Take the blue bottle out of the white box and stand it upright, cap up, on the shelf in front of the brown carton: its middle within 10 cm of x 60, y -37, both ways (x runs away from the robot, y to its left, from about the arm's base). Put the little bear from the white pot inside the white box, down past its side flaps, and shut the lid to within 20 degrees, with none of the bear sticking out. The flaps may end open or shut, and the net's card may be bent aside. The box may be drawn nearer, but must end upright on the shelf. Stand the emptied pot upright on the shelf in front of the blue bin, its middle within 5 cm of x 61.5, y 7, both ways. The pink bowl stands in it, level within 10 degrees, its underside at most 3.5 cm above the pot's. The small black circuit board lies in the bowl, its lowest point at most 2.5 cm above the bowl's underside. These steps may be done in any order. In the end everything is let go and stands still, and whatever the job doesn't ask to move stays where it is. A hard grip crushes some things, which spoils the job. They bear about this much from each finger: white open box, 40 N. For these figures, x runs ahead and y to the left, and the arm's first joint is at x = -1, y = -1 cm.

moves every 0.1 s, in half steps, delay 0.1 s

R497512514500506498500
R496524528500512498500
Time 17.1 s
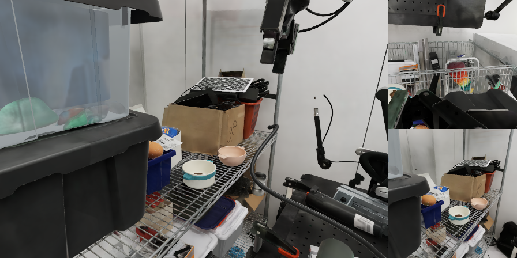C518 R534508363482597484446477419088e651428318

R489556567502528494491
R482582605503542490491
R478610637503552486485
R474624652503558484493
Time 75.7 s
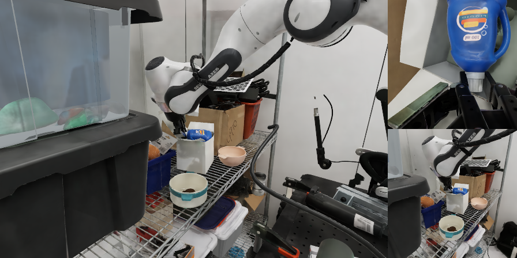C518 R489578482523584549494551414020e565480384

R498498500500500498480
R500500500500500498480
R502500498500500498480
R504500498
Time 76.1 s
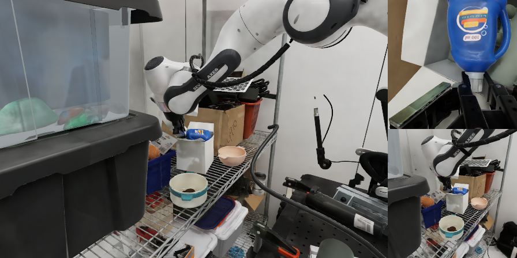C518 R488578482523584549495552415020e564480384

R504500498
R504500498
R504500498
R504500498
R504498498
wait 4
R500482498
R500466498
R500438498
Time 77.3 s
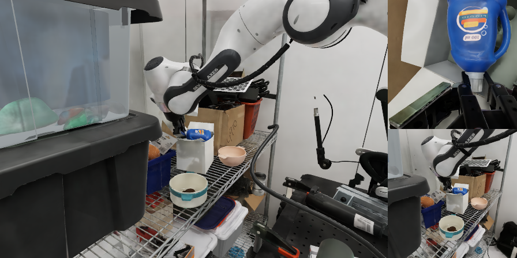C518 R489577482524584549494552415020e565479383

R500414496
R517402489506510502490
R534402480512522505490
R569414469527546512490
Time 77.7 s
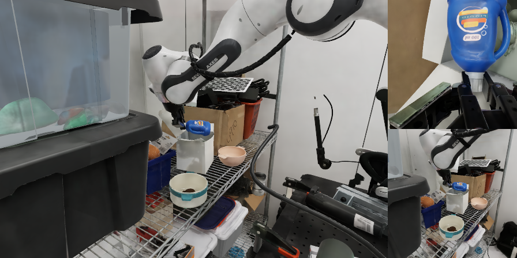C518 R489565483525582552491555417020e565474381

R599426459541564517490
R629436464552570524490
R649444471558572526490
R667458491558566532490
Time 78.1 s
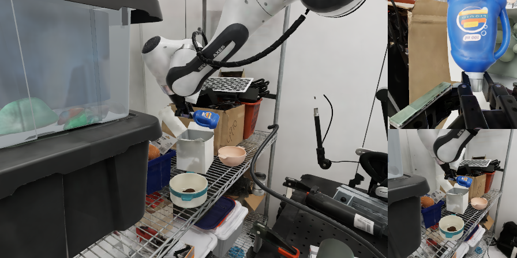C518 R502554482536570561460571442020e567464375

R674470509556558534490
R672486529551548538490
R665500543547538540490
R657514550543532539490
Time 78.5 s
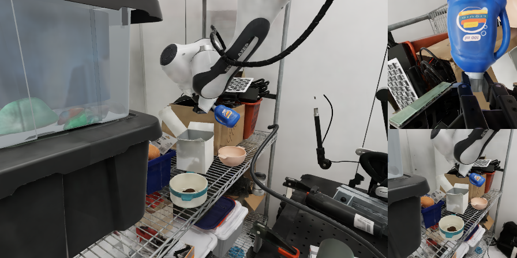C518 R526549489546556569437576480020e570455371

R648522553541528539490
R640532555541524543490
R632540558541522545490
R624556558544520554490
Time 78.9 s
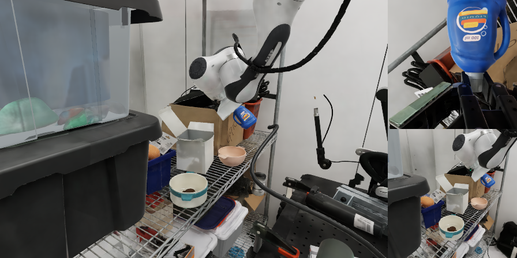C518 R549550501547546575424564509020e573453372

R616570561548520558490
R589588545549518566490
R554580522534512553490
R533586509532510555490
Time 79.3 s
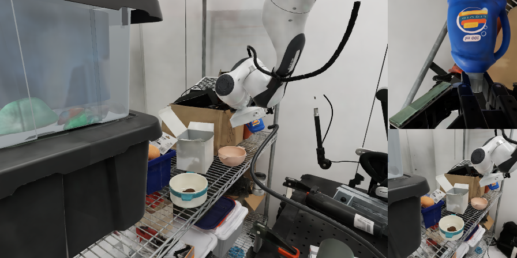C518 R566558510544537582412536531020e573457376

R514566499523506544490
R506568494523506546490
R503572490522504548490
R501572490515502537490
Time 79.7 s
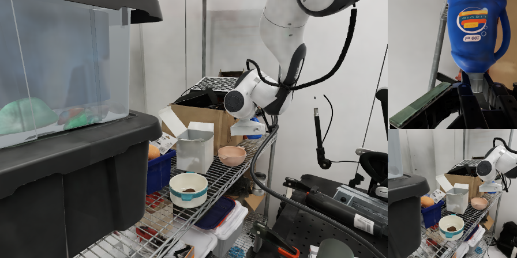C518 R568565511540533586408510539020e570462378

R503570490506500525490
R503566492499500514490
R500560494495498510490
R498560496493498508490
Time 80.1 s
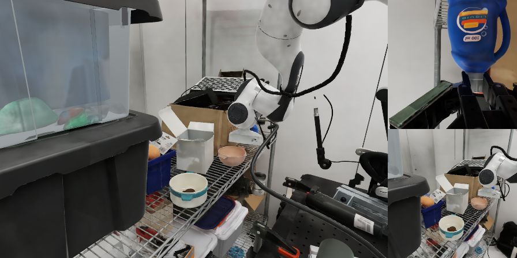C518 R568572511538531587408500540020e567467378

R498562494494498506490
R498562494494498506490
R500562494492498505490
R501552492492498505490e510514521
